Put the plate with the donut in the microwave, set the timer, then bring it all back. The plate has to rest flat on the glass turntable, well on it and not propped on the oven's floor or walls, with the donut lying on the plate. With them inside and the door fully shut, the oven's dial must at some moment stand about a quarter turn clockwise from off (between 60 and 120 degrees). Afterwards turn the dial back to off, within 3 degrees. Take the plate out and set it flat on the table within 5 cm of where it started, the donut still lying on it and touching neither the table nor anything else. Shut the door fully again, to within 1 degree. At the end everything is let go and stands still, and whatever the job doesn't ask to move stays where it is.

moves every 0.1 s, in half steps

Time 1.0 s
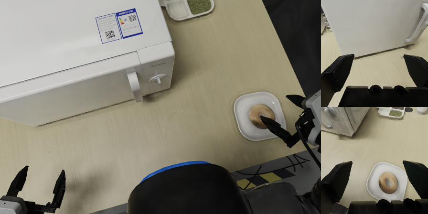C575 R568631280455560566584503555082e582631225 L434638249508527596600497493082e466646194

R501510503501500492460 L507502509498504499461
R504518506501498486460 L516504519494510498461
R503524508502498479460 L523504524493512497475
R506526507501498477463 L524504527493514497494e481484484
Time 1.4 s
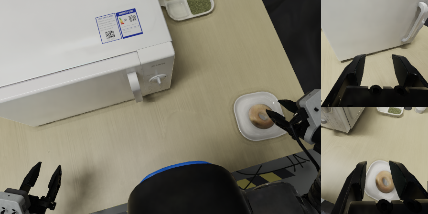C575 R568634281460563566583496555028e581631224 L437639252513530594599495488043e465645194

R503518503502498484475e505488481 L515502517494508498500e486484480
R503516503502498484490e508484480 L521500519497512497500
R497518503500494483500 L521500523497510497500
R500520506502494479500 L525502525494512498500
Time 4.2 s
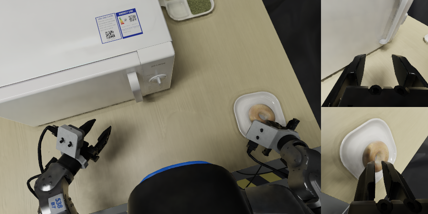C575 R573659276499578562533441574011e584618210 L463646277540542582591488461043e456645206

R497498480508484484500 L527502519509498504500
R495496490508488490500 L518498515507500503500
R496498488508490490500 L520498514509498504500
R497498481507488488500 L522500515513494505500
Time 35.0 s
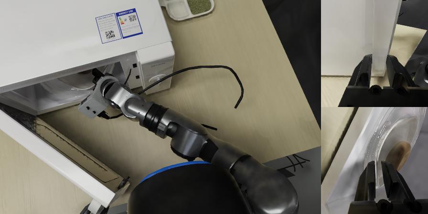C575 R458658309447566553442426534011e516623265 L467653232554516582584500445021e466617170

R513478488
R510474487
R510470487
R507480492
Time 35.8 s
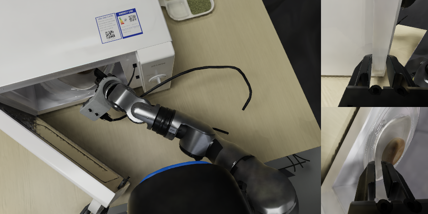C575 R460654307447566554442426533010e521627265 L467653232554516582584500445021e466617170

hold
hold
hold
R507498492500496504500
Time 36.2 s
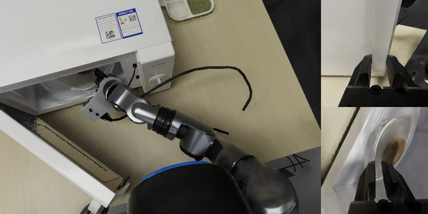C575 R461654307447566553442426533010e521628265 L467653232554516582584500445021e466617170

R515496484502494507500
R517490474505492509500
R514486471507490509500
R514484471506490511500
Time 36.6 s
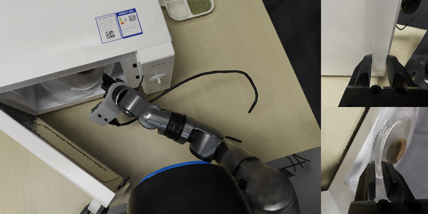C575 R465654303442563553444423530010e527633264 L467653232554516582584500445021e466617170

R513484473505490510500
R510484474505492510500
R514486475506492513500
R518490477506492517500
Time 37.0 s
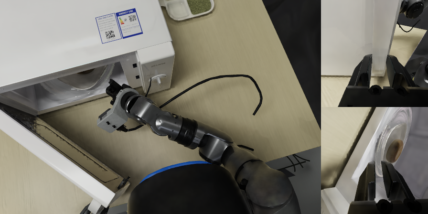C575 R469653299437558552448419526010e534638262 L467653232554516582584500445021e466617170

R520488478506490522500
R518484477508490523500
R507486481504492517500
R509486482503494520500
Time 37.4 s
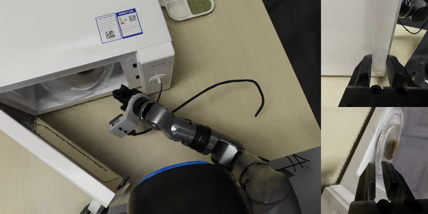C575 R473653297429548551456413520010e541641259 L467653232554516582584500445021e466617170

R515490482503492525500
R523492481501492530500
R510488487500494522500
R510488487499494523523 L509498510
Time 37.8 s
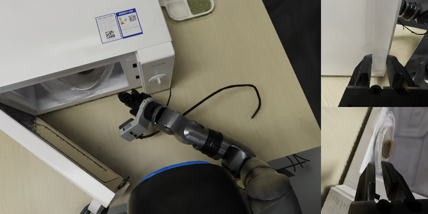C575 R477653295422538550467407517016e548643255 L467653232554517582584500445021e466617170

R515490489500492528523 L516498519502498501490
R521492485499490530513 L522498526
R520490488498490533500 L523498528501498503490
R520488486496490537500 L523500528501498503490
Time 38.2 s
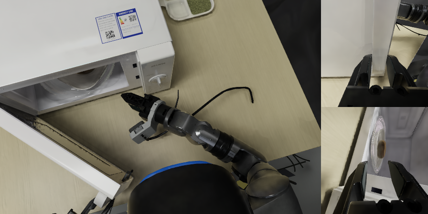C575 R481652293414523546482403515033e554644252 L470653236553517583584501446022e467617170

R519492490496492533500 L520500525
R522494494494492532500 L519500527500496500490
R524494494491492533500 L521500530
R524498494490492531500 L518502526
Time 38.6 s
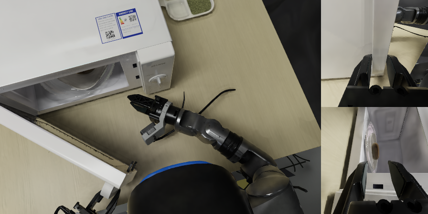C575 R484652292409508540499401516033e559643251 L473653240551518584585501448022e468618170

R524496494488492530500 L518502526502496501490
R526494495485492533500 L517502528
R525496497485494528500 L518504526499496502490
R527496498482494529500 L517504528497496501490
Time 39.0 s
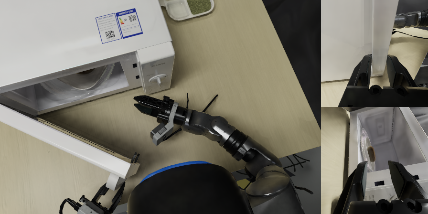C575 R488652291406495535514403522033e561642251 L475652244549518585586502450022e469619170

R530494499479494531500 L516504530
R530496501479494526500 L515504527497496501490
R529492503477494525500 L514504529
R530488505475494527500 L514506531499494502490
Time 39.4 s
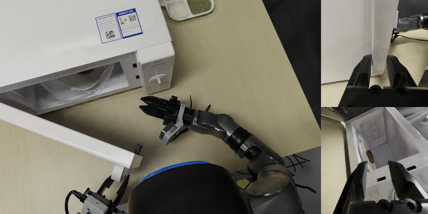C575 R492653290406485531525409533033e563642252 L478652248548519586587502451023e468621171

R528490507476494523500 L512506529500494500490
R528490507473496519500 L511506528497492501490
R529490507469496520500 L512506530497494501490
R526490506472496517500 L511506528497494501490
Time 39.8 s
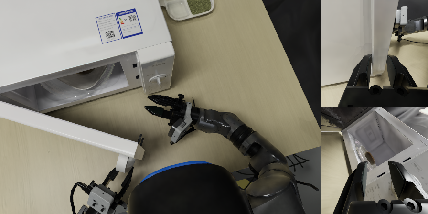C575 R495652290407480529533418547033e564641253 L480652253546519587588502453023e468624172

R525492508471496514500 L510508530497494501490
R526488510467498513500 L511508532497492501490
R523490511470498512500 L510508530497494501490
R523488511468500511500 L508508529496494500490
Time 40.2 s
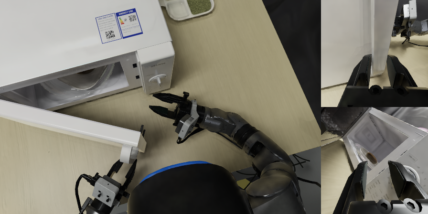C575 R498651290407480529535429561033e565639254 L482652257544520588589503455023e468627174

R524492509464500510500 L509508532496494500490
R523490513467502508500 L508508529497492501490
R521490512465502506500 L506510528497492501490
R521492512464504505500 L507510531497492503490
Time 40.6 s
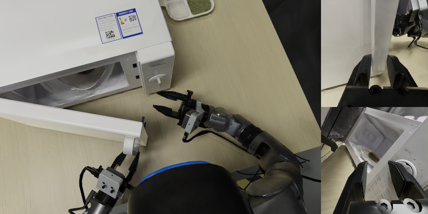C575 R501649291407483531535442574033e568638253 L483652262542520589590502457023e468631177

R519492512466504504500 L505510530497494503490
R516492513466506504500 L505510530495494502490
R518492514465508501500 L507510533495492502490
R518494514467508502500 L505510530495492502490
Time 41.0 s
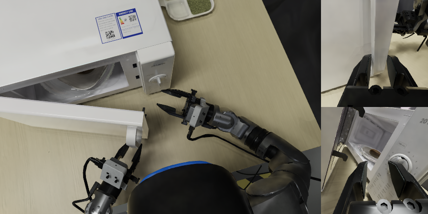C575 R503648291407489535536455581033e572636252 L484652266540521589591502458023e467635180

R516494513467512502500 L504510529497492503490
R518494514465516501500 L504510534497492503490
R516494513470516501500 L503510531497494503490
R515494512472518500500 L503510531495494502490
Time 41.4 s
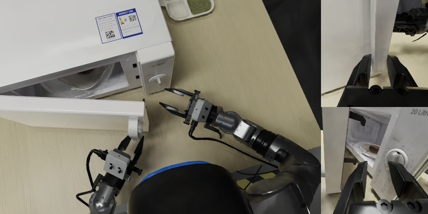C575 R505646292410497542542471586033e577633251 L485652272538521590592502461024e466639184

R516494515470522499500 L502512533495492502490
R516496513474520501500 L501512530497492503490
R515494512475522499500 L501512530497492503490
R515496512475526499500 L499512534497492503490
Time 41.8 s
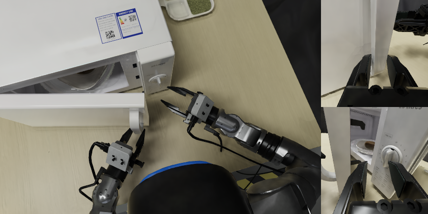C575 R506645292414503551549482585033e579631250 L486652276536521591593502463024e466642188

R513496510477524498500 L500512532495494502490
R512498509479528498500 L500512532494494504490
R513500510480530496500 L499512536494492504490
R512500509482526497500 L498512533495492502490
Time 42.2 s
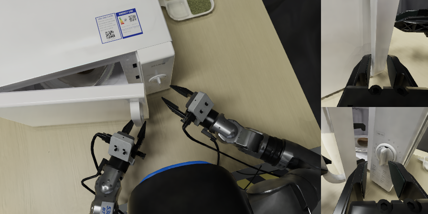C575 R507643292424512564563491577033e580630249 L486651281534522591594502465024e466646195

R510502506482528497500 L498514533497492503490
R510502506483530495500 L498514533497492503490
R509500506484528496500 L496514533496492505490e494512536
R507502505487526495500e485520494 L496514531494492504490e492510536
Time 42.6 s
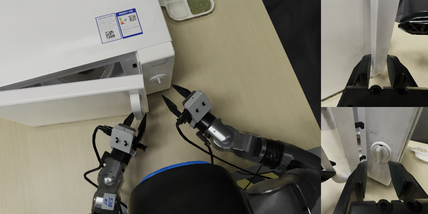C575 R507643293435520574574497567033e578631249 L486651286532522592594502467024e466648199

R507502503489524496500e481522495 L496514531494494504490
R509502504489524496500 L495514530494494504490
R509504504489522496500 L494514526494494504490
R506504502491518496500 L494514526494492504490
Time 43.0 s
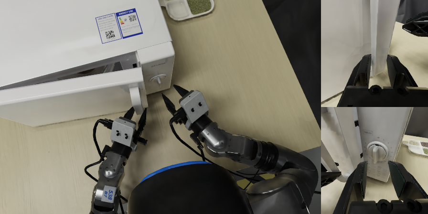C575 R507642293446525580583499556033e575635249 L486651289531523592595502468024e465649204

R506504502491518494500 L494514526494492504490
R506506500493516495500 L495514524494492504490
R504506500493514497500 L494514521494494504490
R504508500493512497500 L495514519494494504490
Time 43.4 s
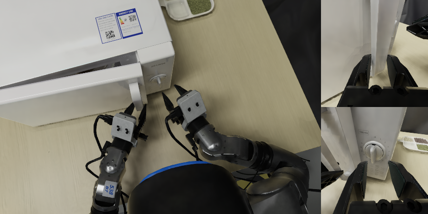C575 R507642293454528584587499549033e572637250 L486651292529523593595502470024e466650207

R503504499493512497500 L495514519494494504490
R503506497494510498500 L495514517496494505490
R503506497494508498500 L493516517496494505490
R504506500494508498500 L493514517496494505490
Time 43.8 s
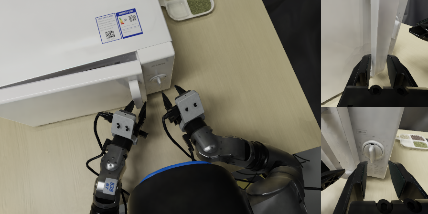C575 R507642293459531586590499544033e569639250 L486651294528523593596502470024e466650208

R503504499494508498500 L493514517494494504490
R503504499494508498500 L493514517494494504490
R503504499494510498500 L493516517493494506490
R503506499494510498500 L493516517493494506490
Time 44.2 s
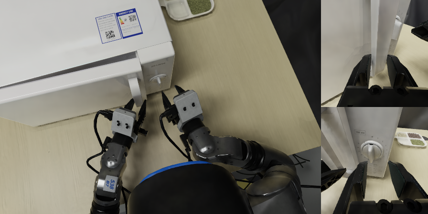C575 R506642293464533587592498539033e566640251 L486651295528523593596502471024e466651209

R501506498494508498500e492500510 L493516519493494506490
R503506499494508498500e493498512 L493516519494494504490
R503508499494508500500 L493514517494494504490
R503510499492510499500 L493514517494494504490
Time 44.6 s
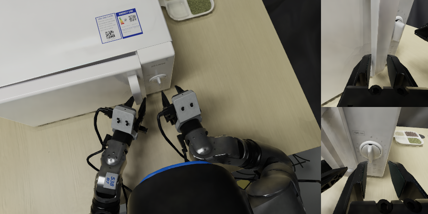C575 R506641293468534588594499535033e565640253 L486651296527523593596502472024e466651211

R503508499494508498500 L494516515493496506490
R503508499494504498500 L495516513493496506490
R503508499 L494516510496496505490
R501506498 L494516509496496505490
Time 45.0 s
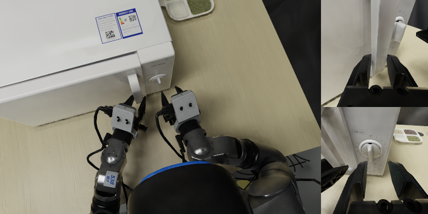C575 R506642292470536588594499533033e563641253 L485651297527523594596502472024e466651212

R502504501 L494514509494496504490
R502504501 L494516509493496506490
R502504501 L495514507493496506490
L497514503494496504490
